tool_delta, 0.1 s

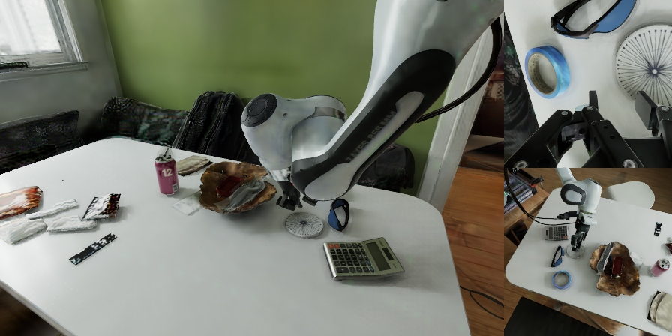R 127 376 590, 35 81 48, -53 59 -61, 44. Camera 453, -1 44 90, 100 2 0

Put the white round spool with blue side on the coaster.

R495481519478503504499
